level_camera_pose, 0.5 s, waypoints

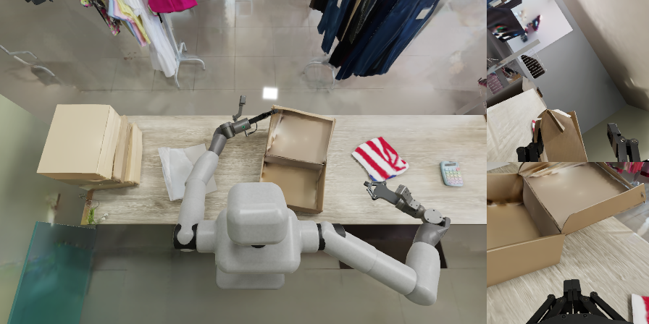R 534 1028 270, -71 32 62, 58 -22 78, 0. L 153 1021 631, 92 -24 30, -8 -88 -47, 71. Camera 1222, 0 94 34, 100 0 0
R633757318429532562558478578000 L538755408592476530492412453071

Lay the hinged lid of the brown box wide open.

L539771413587487548497402480072
